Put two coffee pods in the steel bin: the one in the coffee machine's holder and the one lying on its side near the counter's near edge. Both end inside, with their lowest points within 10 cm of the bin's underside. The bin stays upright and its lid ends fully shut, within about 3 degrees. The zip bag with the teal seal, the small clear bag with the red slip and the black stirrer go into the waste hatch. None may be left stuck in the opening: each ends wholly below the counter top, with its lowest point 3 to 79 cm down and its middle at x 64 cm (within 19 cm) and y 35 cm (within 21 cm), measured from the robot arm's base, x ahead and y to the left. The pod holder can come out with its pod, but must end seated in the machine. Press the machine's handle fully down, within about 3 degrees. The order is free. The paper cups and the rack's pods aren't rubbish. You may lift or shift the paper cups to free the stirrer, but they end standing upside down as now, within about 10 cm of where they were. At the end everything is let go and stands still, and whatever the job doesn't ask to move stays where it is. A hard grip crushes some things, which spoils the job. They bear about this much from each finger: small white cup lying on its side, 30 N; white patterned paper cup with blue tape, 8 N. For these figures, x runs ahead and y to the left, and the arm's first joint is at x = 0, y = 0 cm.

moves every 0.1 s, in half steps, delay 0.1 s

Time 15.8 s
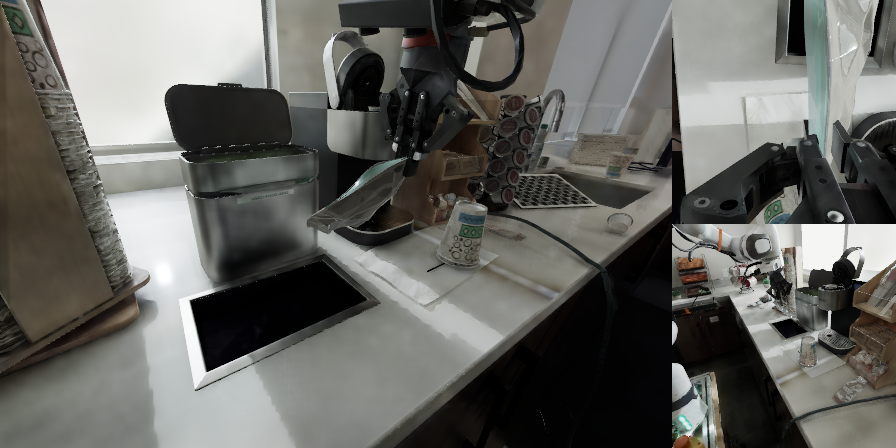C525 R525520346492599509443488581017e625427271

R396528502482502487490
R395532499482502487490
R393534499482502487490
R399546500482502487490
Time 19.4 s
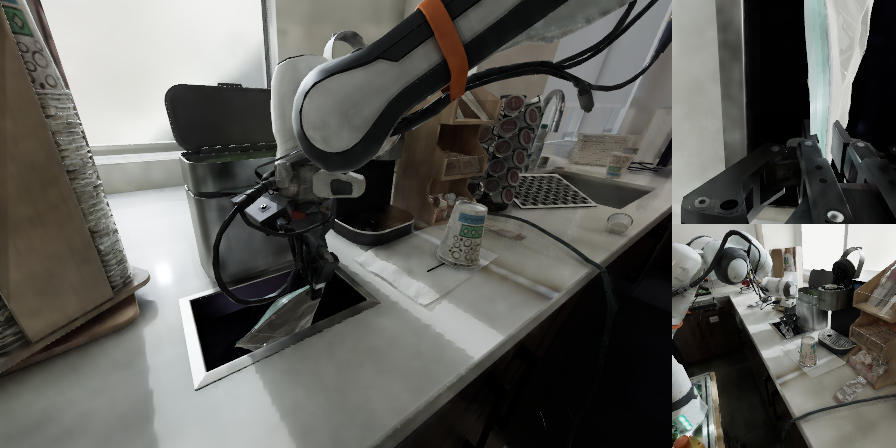C525 R494574344505599490445511583017e593458311

R506492501
R504494499
R502498498
hold
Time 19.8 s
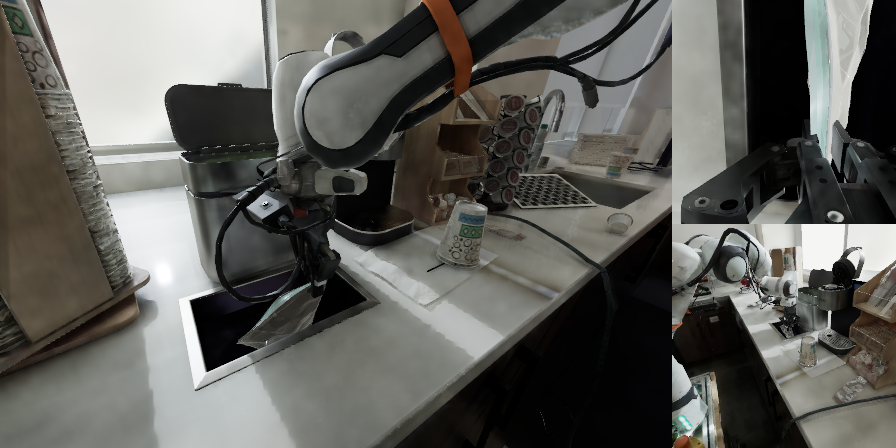C525 R495573345505599491445511583017e593457311

hold
hold
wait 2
R498500500498500500519
R498498500498500500519
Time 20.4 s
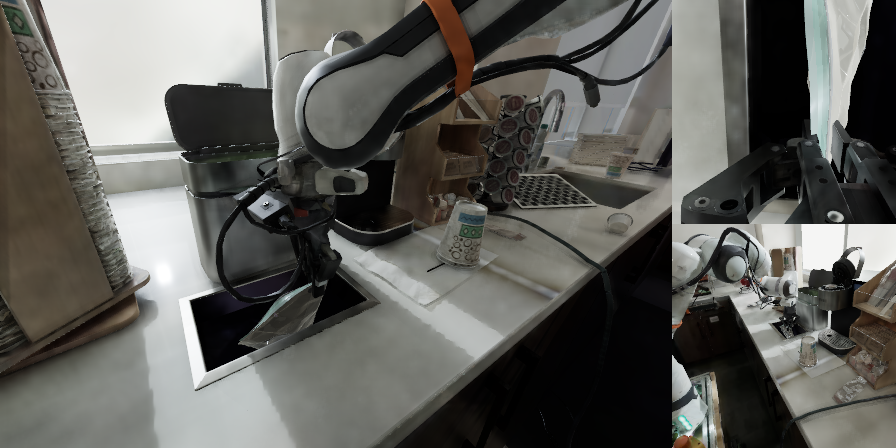C525 R495573345505599491445511583017e593457310

R498498500498500500519
R498498500498500500511
hold
hold
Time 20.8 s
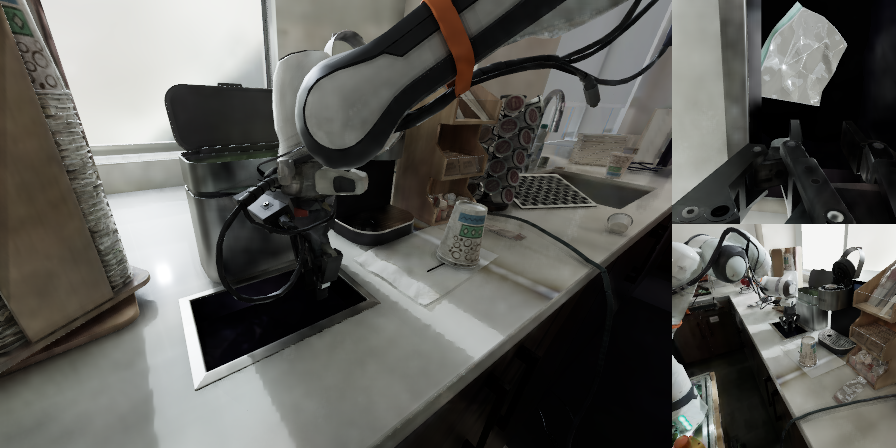C525 R495573345505599491445511583036e593457310

hold
hold
hold
R521466505502498498487
